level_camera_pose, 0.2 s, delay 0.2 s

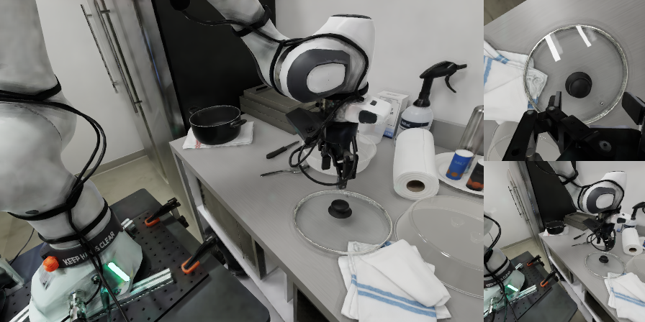R 178 382 463, -1 100 -2, -13 1 99, 76. Camera 540, -7 55 83, 99 12 0
R545595366499600498487501599076

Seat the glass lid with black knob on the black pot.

R552607364499600500484500599076
